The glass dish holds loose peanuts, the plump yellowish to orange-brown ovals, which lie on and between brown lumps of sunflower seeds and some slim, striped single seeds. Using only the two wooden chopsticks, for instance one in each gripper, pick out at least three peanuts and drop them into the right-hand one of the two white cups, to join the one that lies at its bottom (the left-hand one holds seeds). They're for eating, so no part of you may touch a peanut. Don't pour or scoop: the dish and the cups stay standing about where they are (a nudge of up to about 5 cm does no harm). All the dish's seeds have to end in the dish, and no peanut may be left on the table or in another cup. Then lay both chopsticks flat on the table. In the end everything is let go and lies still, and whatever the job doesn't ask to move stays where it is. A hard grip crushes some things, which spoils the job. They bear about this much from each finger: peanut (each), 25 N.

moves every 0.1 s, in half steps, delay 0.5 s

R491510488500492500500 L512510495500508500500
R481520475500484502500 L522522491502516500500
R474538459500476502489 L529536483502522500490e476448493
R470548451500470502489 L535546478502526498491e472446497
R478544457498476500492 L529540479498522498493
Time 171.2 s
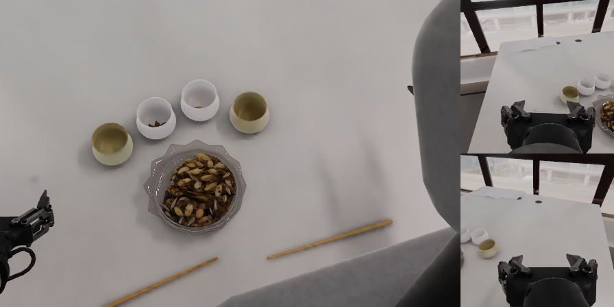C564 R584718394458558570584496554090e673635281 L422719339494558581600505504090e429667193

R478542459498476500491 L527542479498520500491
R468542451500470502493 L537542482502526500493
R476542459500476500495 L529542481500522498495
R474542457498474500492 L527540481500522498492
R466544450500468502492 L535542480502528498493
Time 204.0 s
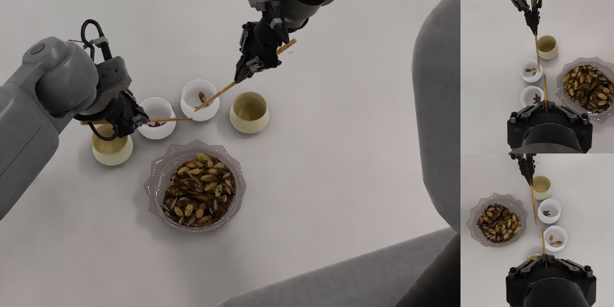C564 R502741399463592492468496595006e596618367 L464742379532590528530519406006e408657281

R487508471496506500495 L506514456490508496496
R487508473498506500495 L502514460492506496496
R487504483 L505512468492506496496
R490506490500502502495 L511516471494506496496
R492510496e484494501 L509518476496504498496
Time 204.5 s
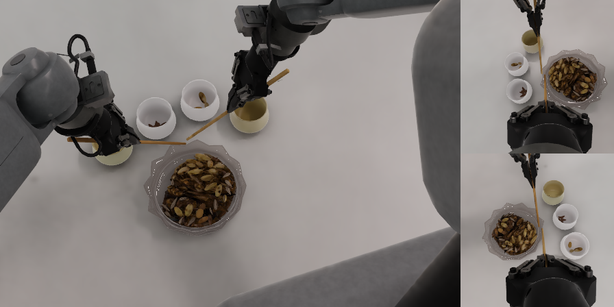C564 R499743387464592488474503597006e596618368 L462743370536591520525511404006e406656277

R492512498e482492501 L507520474494502498496
R496510502 L509518476494502498496
R494506504502502500495 L509516478
R494504506 L507512482
R494506506 L509512484
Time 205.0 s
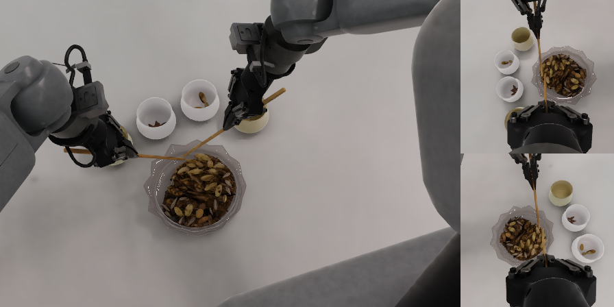C564 R497746380463592486477506597006e595620368 L460746366537592517523509403006e405655275

R494508508 L509516484
R496506508 L509514482
R496502510e490492500 L509510484
R495498512e490490498 L509506488
R497496516 L509504488
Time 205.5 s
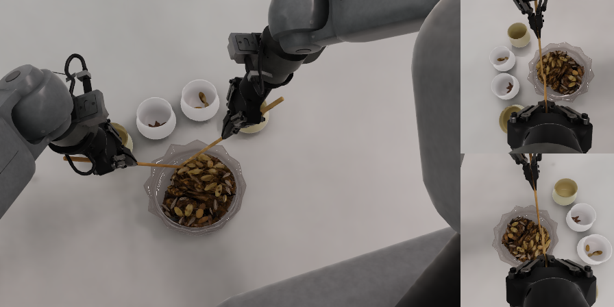C564 R497748378464592485477506597006e593620368 L460748364536592516523508403006e405656274

R495494516 L509504488
R495496516 L509504488
R497496512 L508504490
R496496506 L508502494
R498498502 L506500496
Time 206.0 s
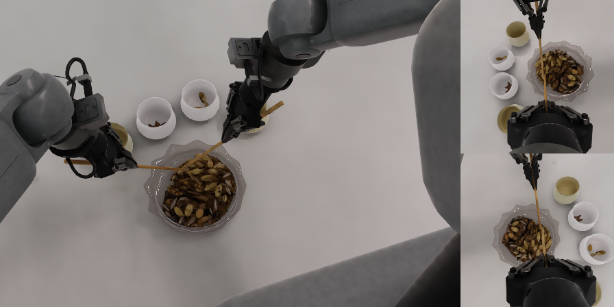C564 R497750377464592485476507597006e592620368 L460750363536592516523508403006e405656274

R498498502 L504500498
hold
hold
hold
hold
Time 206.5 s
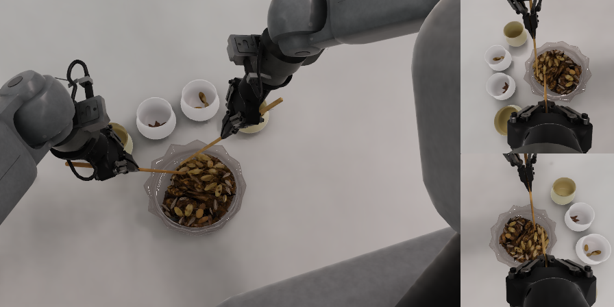C564 R497749379464592487477505597006e592619368 L461750362537592514522506403006e405657274

R500504500 L500504500
R500506500 L500506500
R500514498 L498512502
R502518498 L496514504
R502518498500500498495 L496516502
R502518500e484502501 L496514502500500502496
R504512498 L496508504
R506508498 L496502506
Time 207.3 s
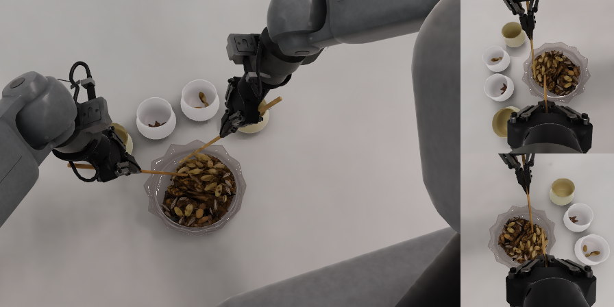C564 R496750380463592487477505597006e591620368 L461751362538592514522506403006e405657274

R504502496 L492500508
R504502492 L492500510
R506504490 L494498510
R506504492 L494498510
R508502492 L495496512
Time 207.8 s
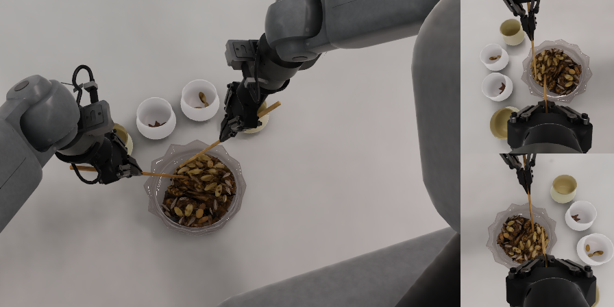C564 R496752379464592487477505597006e589621368 L461754362537592513521505402006e406658275

R508500492 L493494512
R506492492 L493484512
R506484492 L492474510
R504482494 L492474510
R504486492e496480496 L492478510
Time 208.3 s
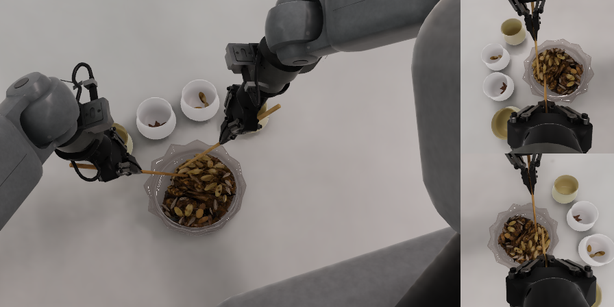C564 R496752378463592487477504597006e590620368 L461754363537592513521505402006e406658276

R506494492e494486498 L494486508
R506500492 L492490508
R506504492 L492494508
R504504492 L492494508
R504504492 L492494508
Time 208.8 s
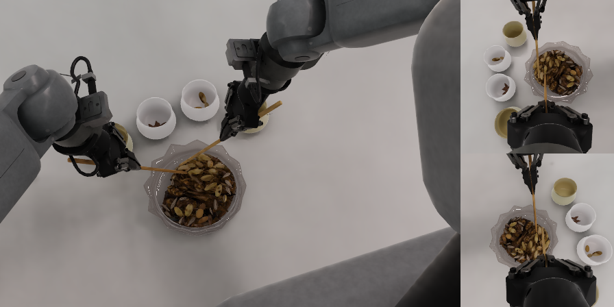C564 R496749378463592488478504597006e591618368 L461750363537592512521505402006e406657276

R504504492 L492494508
R504504492 L494496508
R504504492 L496496508
R502502494 L496496508
R502502494 L496496508
R502502494 L498496508
R502502494 L498496506
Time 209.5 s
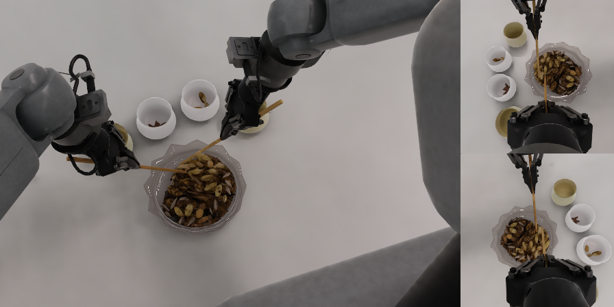C564 R497748378464592488478504597006e590616368 L461750363537592513521505402006e406657276

R502502494 L498496506
R502498498 L498494510
R502496502 L499490514
R504486508500500498495 L501482520504500502495
R507480514502500500495 L503476526
R507474522 L503470532506500502495
R509474524502500500495 L506470536506500502495
R509476532506500500495 L506474542508500502495
R512482533506500502495 L508478546508500502495
R512490539506500502495 L508486550510500502495
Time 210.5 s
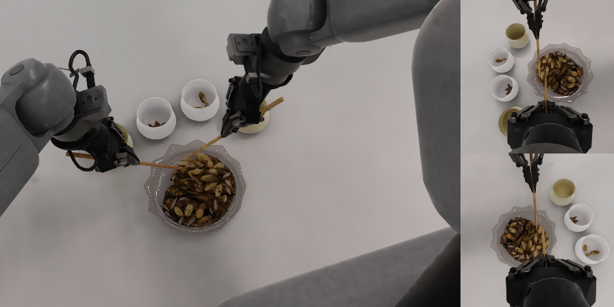C564 R497746380464593489478503597006e591614367 L461747366536592514521506402006e406656278

R514496543506500502495 L509492554510498502495
R512500543506500502495 L509496554510498502495
R514500545508500502495 L511496556510500502495
R514500545508500502495 L509498556510500502495
R514502545508500502495 L509498556512500501495
